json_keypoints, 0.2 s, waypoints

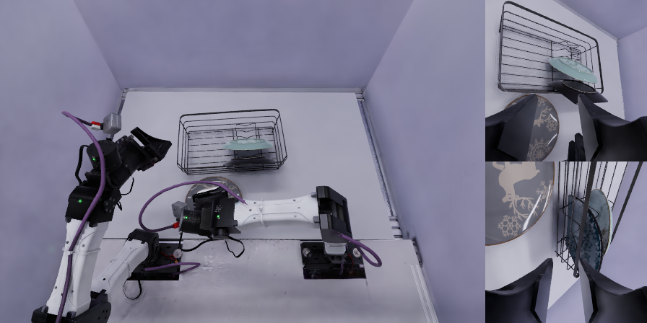R 151 62 178, 74 19 -65, 64 12 76, 28. L 232 225 329, 90 -28 -34, 0 -77 64, 45. Camera -177 -7 962, 49 0 -87, 0 -100 0
{"right": {"points": [62.4, 39.2, 255.7, 135.5, 59.3, 159.6, 166.2, 65.2, 196.4]}, "left": {"points": [124.3, 258.7, 369.5, 232.3, 200.0, 350.1, 232.3, 250.1, 308.3]}}

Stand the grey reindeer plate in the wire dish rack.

{"right": {"points": [-6.7, 41.5, 186.6, 69.9, 60.2, 92.9, 99.3, 67.7, 131.2]}, "left": {"points": [124.2, 258.7, 369.6, 232.1, 200.3, 350.0, 232.1, 249.7, 308.8]}}
